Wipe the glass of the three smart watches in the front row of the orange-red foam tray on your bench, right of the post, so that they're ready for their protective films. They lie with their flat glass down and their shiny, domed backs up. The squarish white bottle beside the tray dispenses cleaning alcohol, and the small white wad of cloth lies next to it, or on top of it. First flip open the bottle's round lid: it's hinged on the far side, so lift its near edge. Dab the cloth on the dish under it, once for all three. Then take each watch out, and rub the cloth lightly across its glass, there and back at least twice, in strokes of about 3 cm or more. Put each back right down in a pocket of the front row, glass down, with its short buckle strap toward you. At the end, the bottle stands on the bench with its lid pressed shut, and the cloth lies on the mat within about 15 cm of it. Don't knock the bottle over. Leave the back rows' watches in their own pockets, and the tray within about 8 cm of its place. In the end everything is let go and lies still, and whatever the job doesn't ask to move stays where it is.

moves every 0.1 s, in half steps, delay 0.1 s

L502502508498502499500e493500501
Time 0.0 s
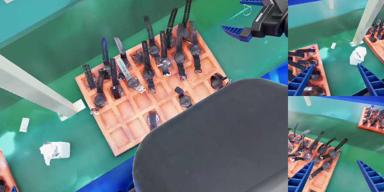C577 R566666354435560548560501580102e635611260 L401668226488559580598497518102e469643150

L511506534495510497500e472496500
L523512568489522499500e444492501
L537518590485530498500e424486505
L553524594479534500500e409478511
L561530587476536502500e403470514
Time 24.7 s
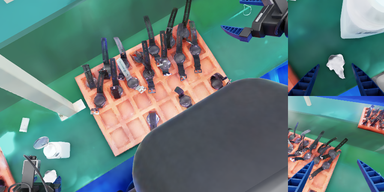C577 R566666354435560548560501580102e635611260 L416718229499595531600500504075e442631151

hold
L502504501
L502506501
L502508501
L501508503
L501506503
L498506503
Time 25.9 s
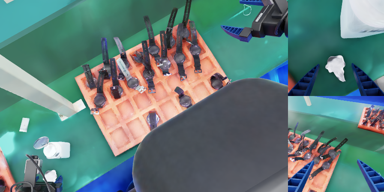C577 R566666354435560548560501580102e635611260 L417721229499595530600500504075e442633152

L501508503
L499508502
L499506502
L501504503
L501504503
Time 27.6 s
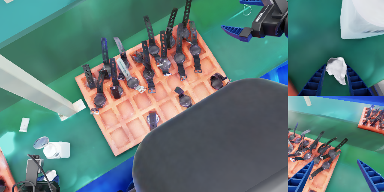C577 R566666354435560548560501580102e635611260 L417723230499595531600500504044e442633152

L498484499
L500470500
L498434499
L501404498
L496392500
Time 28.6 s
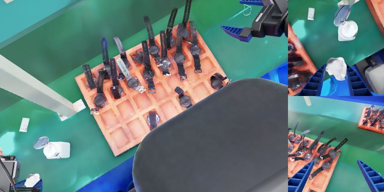C577 R566666354435560548560501580102e635611260 L417687230499595531600500505044e436617146

L502502497
hold
hold
L507502511505506498490e500502500
L526504544519520495490e500510504
L544506577532530493490e498518508
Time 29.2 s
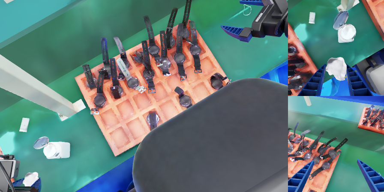C577 R566666354435560548560501580102e635611260 L419686234502593537600499497044e434614147

L546500593538532494490e495524513
L541494583536528497490e496522511
L525494553524518498490e498516508
L512500520510506499490e500508504
L502500505
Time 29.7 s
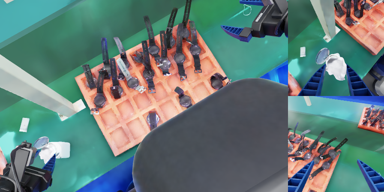C577 R566666354435560548560501580102e635611260 L427685251514581557597500476044e434618148

hold
hold
hold
R500500500500500500460 L502504501
R500500500500500500460 L502506501
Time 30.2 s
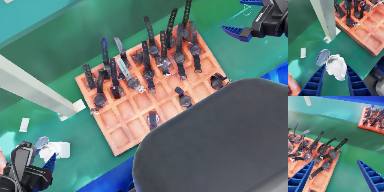C577 R566666354435560548560501580095e635611260 L427685251514581557597500476044e434618148

R500500500500500500463 L502508501
R500500500500500500483 L498508503
R500500500500500500494 L498508503
L499508502
L501508503
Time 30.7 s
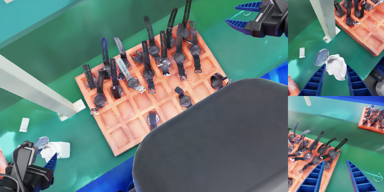C577 R566666354435560548560501580052e635611260 L427687251514581557597500476044e434619149

L501506503
L499506502
L499508502
L500508504
L500506504
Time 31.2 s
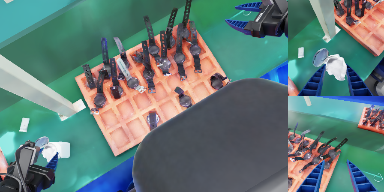C577 R566666354435560548560501580052e635611260 L427689251514581557597500476044e434620149

L499506506
L501506507
L502506505
L502506505
L500504504
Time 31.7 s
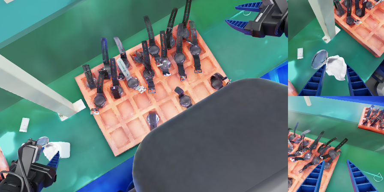C577 R566666354435560548560501580052e635611260 L428690252514581557597500476044e434621150

L500504504
L500506504
L501506503
L499506502
L500508500
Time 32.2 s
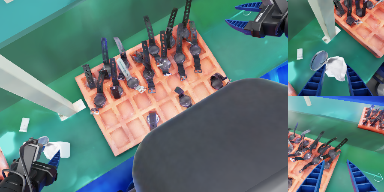C577 R566666354435560548560501580052e635611260 L428691253514581557597500476044e434622151

L500508500
L500506500
L500500500
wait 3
L501474498
L505448496
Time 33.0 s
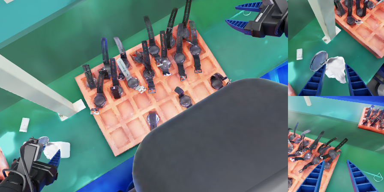C577 R566666354435560548560501580052e635611260 L428690253514581557597500477044e434622150

L502436497
L503438495
L499464497
L498490499
hold
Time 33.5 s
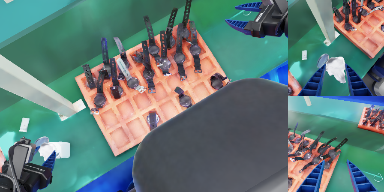C577 R566666354435560548560501580052e635611260 L429679252514581557597500476044e433617149

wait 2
L504500500502498497490e504502498
L519502499502492485490e511510497
L538504501503484467490e519522495
L557504505504478452490e526532494
L572500511504474440490e535540495
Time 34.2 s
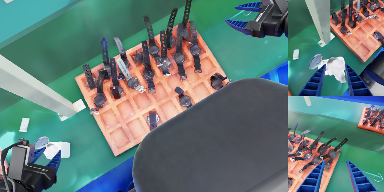C577 R566666354435560548560501580052e635611260 L436679253525575561597479486044e437621148

L580490517505470430490e543546497
L582474526509466420490e550548496
L579458531510466414490e556550499
L569444537512468410490e560550504
L556432539513468408490e562550508
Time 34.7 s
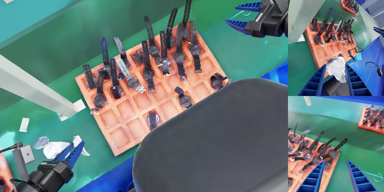C577 R566666354435560548560501580052e635611260 L455672258548545575564423505044e448631147

L538424538515470408490e565546511
L520420534518474411490e563544515
L502426529517478418490e559538517
L490432522517482425490e554534519
L482442515517484434490e546528519
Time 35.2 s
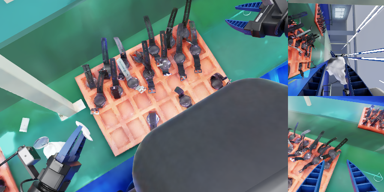C577 R566666354435560548560501580052e635611260 L461652267544493589487401499044e463642150

L480454512514488446490e539522517
L482468508511492460490e529516514
L488482505508494477490e517510510
L496494502505498491490e507504504
hold
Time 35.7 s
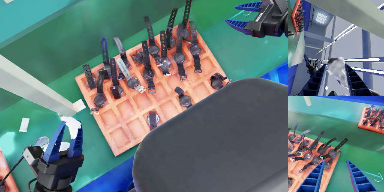C577 R566666354435560548560501580052e635611260 L457643269529470591453413486044e471646153

hold
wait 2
R480508486497494498500e500500512
R431528447484476491500e498496540
R387550395471454479500e492488578
R390562357463440463500e486476607
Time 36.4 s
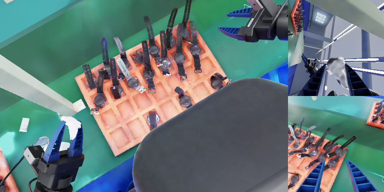C577 R557670346434567535551506586052e634609266 L457643269529469590452413486044e471646154

R441566345467440445500e476460615
R511558366478448430500e470442610
R569540406490458423500e467432594
R600516453504472429500e469430572
R597496486512482442500e476438546
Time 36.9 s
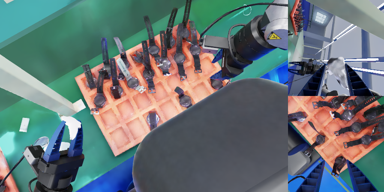C577 R558685315478598496517508598052e628598291 L457643269529469590452413486044e471647154

R564490500511490465500e484460525
R525494500505496487500e494482510
R504498500
hold
hold
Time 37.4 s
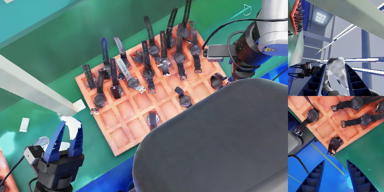C577 R569684315500600501512499599052e625591297 L457643269529469590452413486044e471647154

hold
hold
R501512503e501512498
R504544514501504503500e505544491
R506584517500508504500e504582484
R504614505499510502500e496608479
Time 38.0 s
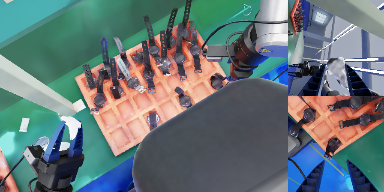C577 R569690317499600502514498599052e625597296 L457643269529469590452413486044e471647154

R496622486496506500500e485612478
R490608474494498499500e479596481
R489572478e482562487
R493530487e491526495
R498506499
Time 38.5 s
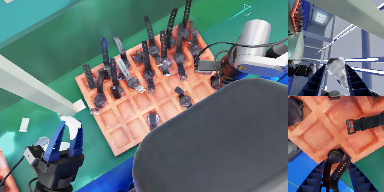C577 R569714314500600500516500599052e622618291 L457643269529469590452413486044e471647154

hold
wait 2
R499506502
R499508502
R498510499500502500500
R498508499e495488518
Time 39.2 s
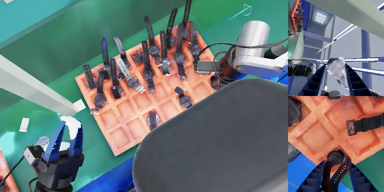C577 R568715315500600500516500599052e622619291 L457643269529469590452413486044e471647154

R499510497e495484520
R506508501
R504510500
R502506501
R501508498
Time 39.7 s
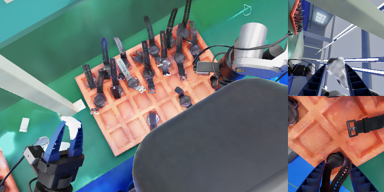C577 R568717315500600500516500599052e621618293 L457643269529469590452413486044e471647154

R500510500e495494513
R501510498e495492513
R504508500
R503508499
R500508500
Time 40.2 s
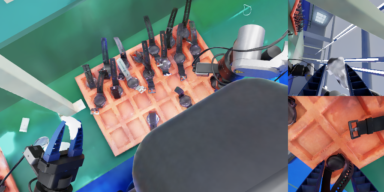C577 R568719315500600500516500599052e620617294 L457643269529469590452413486044e471647154

R500504500
hold
hold
hold
R501500498498502499460
R501500498498502499460
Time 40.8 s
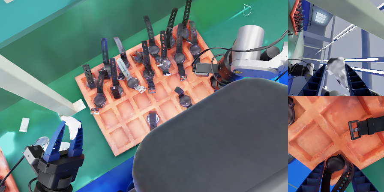C577 R568720315500600500517500599048e620618294 L457643269529469590452413486044e471647154

R500500500500500500460
R501500498500500500460
R501500498500500500460
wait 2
R500484500
R500470500
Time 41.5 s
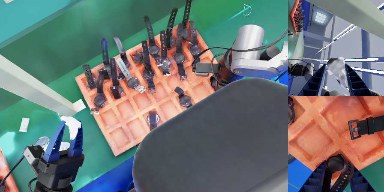C577 R568720314500600500517500599044e620617295 L457643269529469590452413486044e471647154

R500436504
R500410504
R500400509
R500400504e505398524
R502398505e498384520
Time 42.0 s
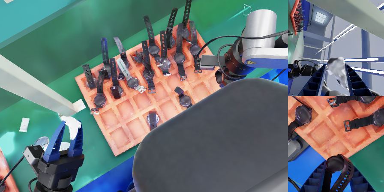C577 R568698313500600498518502598044e623601298 L457643269529469590452413486044e471647154

R501398510
R500440509
R501482507
hold
hold
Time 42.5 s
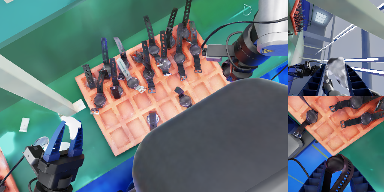C577 R568685315500600500517500599044e622585300 L457643269529469590452413486044e471647154

hold
R484502500502498505490e500510500
R436504499504488518490e500534504
R373502493505476535490e493564512
R312490479508462551490e479590520
R267466460513452562490e460606530
R238432435516444569490e434610539
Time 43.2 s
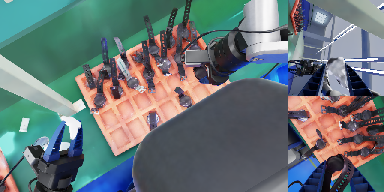C577 R539685312471596503496496600044e619598303 L457643269529469590452413486044e471647154

R237398404519436573490e410604546
R257370374520434574490e391588546
R300360355520438566490e382568542
R350366351519442556490e385548534
R402390373515454543490e406528525
